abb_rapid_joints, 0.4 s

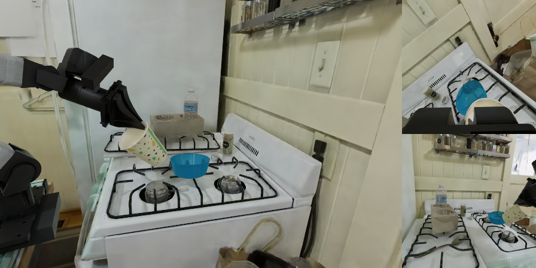R joints 23 46 32 -14 46 52, 284 15 204, 85 -42 -32, -53 -69 -49, 4. Camera 175 -539 367, 44 84 -31, 89 -45 4
MoveAbsJ [23.2,45.6,32.0,-13.9,46.1,51.9], vmax, fine, tool0;
g_MoveTo 3.6;

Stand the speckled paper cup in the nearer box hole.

MoveAbsJ [21.6,45.4,34.5,-12.9,30.4,33.2], vmax, fine, tool0;
g_MoveTo 2.9;
